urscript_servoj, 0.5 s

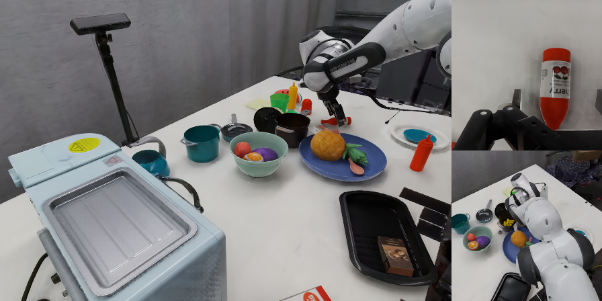R joints -22 67 -6 -52 -22 111 -61, 642 -418 26, -28 -36 -89, -72 69 -5, 80. Camera 312 576 512, 57 -62 -54, -75 -66 -3
servoj([-0.3888, 1.1660, -0.1048, -0.9028, -0.3805, 1.9433, -1.0642])
rq_move(26)

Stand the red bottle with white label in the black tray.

servoj([-0.3882, 1.1951, -0.1103, -0.8726, -0.3791, 1.9416, -1.0432])
rq_move(141)
